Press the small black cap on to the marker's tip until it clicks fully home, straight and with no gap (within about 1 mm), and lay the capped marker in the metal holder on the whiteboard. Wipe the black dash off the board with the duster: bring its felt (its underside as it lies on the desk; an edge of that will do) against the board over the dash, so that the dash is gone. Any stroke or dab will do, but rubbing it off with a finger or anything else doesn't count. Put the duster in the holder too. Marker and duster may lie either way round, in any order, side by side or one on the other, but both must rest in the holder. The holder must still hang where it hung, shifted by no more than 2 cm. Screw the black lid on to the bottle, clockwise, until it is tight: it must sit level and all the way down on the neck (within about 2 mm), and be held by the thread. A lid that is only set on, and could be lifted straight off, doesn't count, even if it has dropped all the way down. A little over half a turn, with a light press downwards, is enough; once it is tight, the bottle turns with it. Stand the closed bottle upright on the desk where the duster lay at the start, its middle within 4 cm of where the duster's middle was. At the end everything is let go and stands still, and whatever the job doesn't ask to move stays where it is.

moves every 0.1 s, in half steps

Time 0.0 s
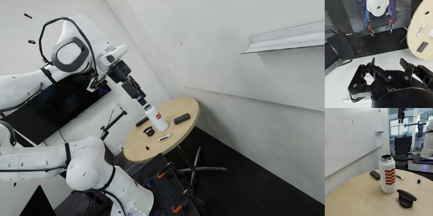C522 R452545388508600498482503598087e335488347

R499512525500502500487
R498526551501504501487
R498538575501506501491
R501544586501506501500
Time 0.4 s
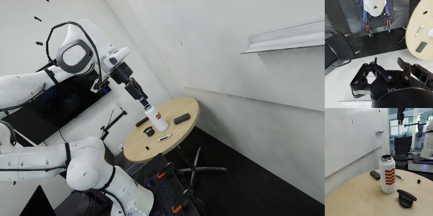C522 R451548394508600498483503598074e336487347

R502548588501508501500
R502548588501508501500
R504548586501508501500
R504548586501508501500
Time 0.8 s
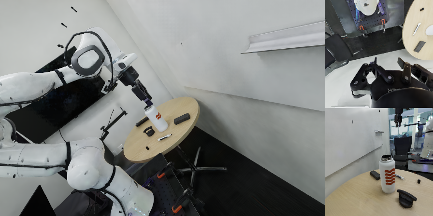C522 R451555407507600498486503599075e341484350

R504548586501508501500
R504550586503508503500
R504552586503508503500
R504552586503508503500
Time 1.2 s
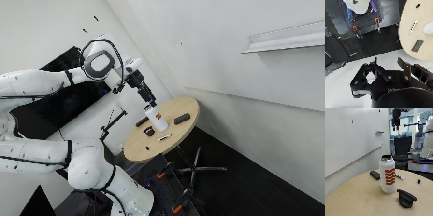C522 R450563418507600498488503599075e347481353

R504552586503510503500
R504552589503510503500
R504550589503508503500
R505550591503508503500
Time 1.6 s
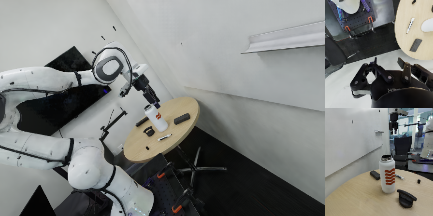C522 R450571429506600498492503600075e354478358

R505550591503508503500
R503552592504508504500
R503554592504508504500
R505556591504510504500
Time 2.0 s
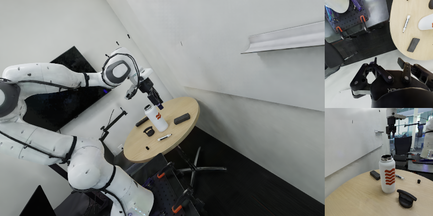C522 R449579441506600498495502600075e363475364

R504558589503510506500
R505558588501508504500
R509560584500508503500
R512562584501508501500
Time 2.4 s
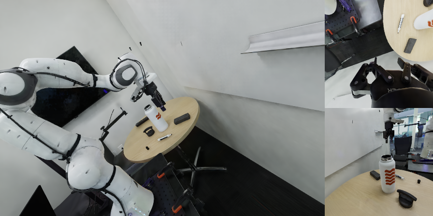C522 R447588452504600499498501600075e373474370

R514562583501508501500
R515564581500508503500
R514566580501508504500
R514566583501508504500
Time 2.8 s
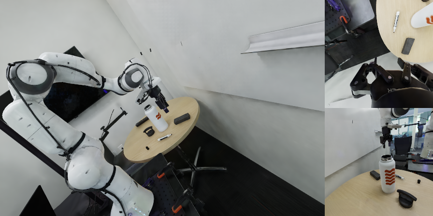C522 R447598462503600498501501600075e386475377

R512568581503508503500
R512570581503508503500
R510572581503508503500
R505572582503508503500
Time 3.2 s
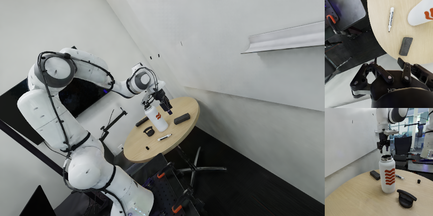C522 R447608472503600499504501600075e399479383

R505574582503508503500
R507576581503508503500
R510578578503508503500
R511578577501508501500
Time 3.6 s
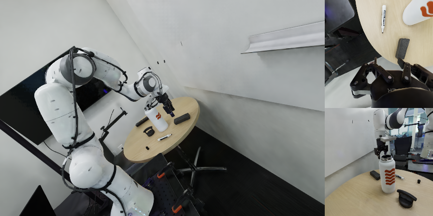C522 R446618482501600499507500600075e410485391

R513580576501508501500
R513578573501508501500
R513558556500506500500
R515554549500506500500
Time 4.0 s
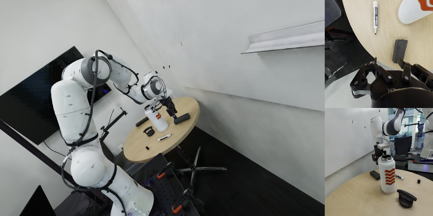C522 R446628489499600499510501600075e417493399

R517548545
R515544540
R514538536503504497500
R514536527
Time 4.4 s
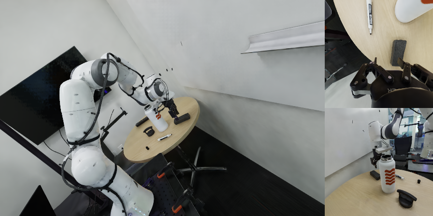C522 R446634494498600499511501599075e421497403

R515530522
R515526516
R515524516
R514522515
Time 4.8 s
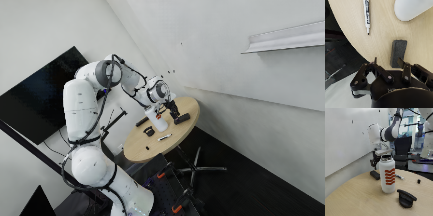C522 R446638495498600500512501599075e422500405

R514524515
R512522513
R514516512
R514510512
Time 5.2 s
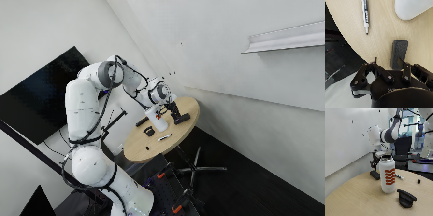C522 R446641495498600500512501599075e423502406

R515504511
R514502509
R514502509
R512502508
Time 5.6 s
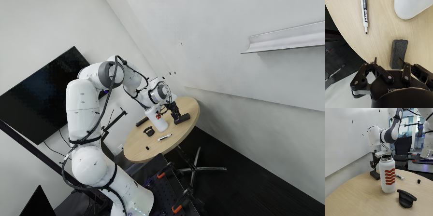C522 R447641496499600500512500599075e423502407

R510504507
R505504506
R503502503
hold
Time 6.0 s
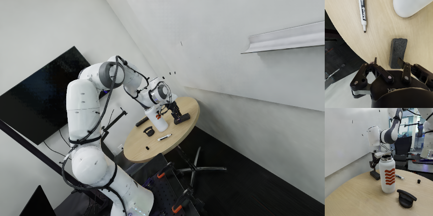C522 R447641497500600500512500599075e423502407

hold
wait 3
R498498521
R497496544499502501500
R494496541
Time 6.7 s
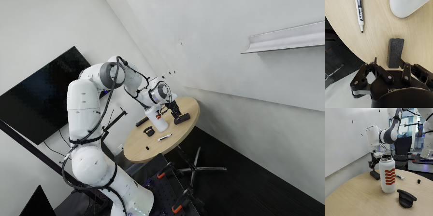C522 R448640500500600502512498599075e423503409

R493506542
R494512538
R496516537
R497514530
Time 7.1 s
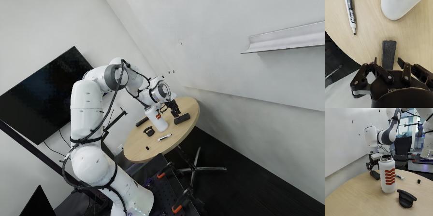C522 R447642506500600502513498599075e423507412

R499518517
R500520506
R500520497
R500520494
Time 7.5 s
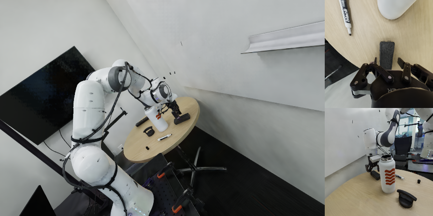C522 R446645508500600502513499599074e423510414

R502518496
R500518497
R501514499
R500508500
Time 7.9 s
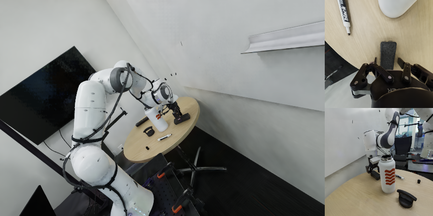C522 R446647508499600500513500599074e424511415

hold
hold
hold
hold
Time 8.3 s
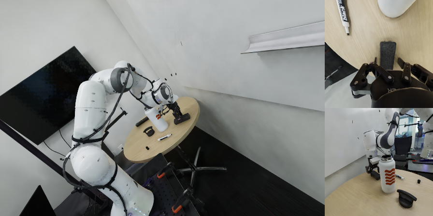C522 R447648508499600501513499599074e424512415

hold
R499500496
R499500496
hold
hold
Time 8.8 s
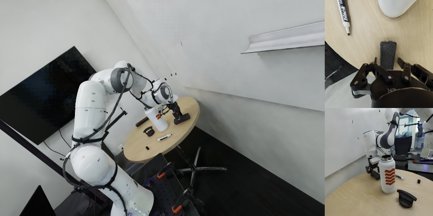C522 R446648508499600500513500599074e424512416

hold
hold
R500500500500500500460
R500500500500500500460
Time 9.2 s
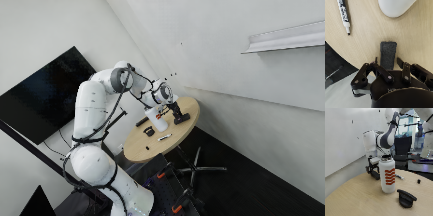C522 R447648508499600500513501599066e424512416

R500500500500500500460
R500500500500500500460
R500500500500500500460
R500500500500500500460
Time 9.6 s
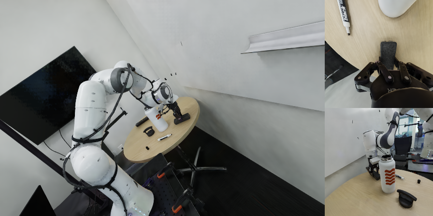C522 R447648508499600500513501599048e424512416

R500500500500500500460
R500500500500500500460
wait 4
R500476500
R500452500
R509422495503506494490
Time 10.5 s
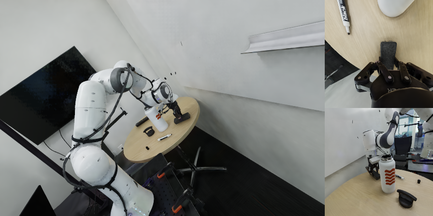C522 R448646509500600500513500599048e423511415

R513396488503510492490
R528372474508522485490
R537358458511530479490
R549356444514536476490
